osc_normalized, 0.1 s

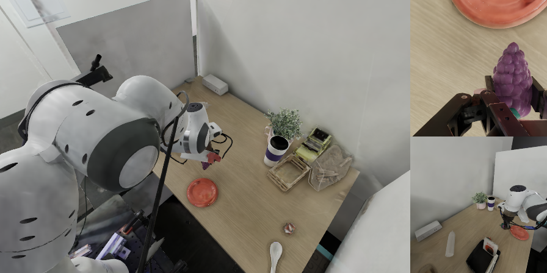R 566 92 68, 7 -14 -99, -47 87 -15, 40. Camera 212 -241 868, 45 43 -78, 70 -72 0

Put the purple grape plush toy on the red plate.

[-0.081, -0.036, -0.005, 0.000, 0.000, 0.000, 1.00]
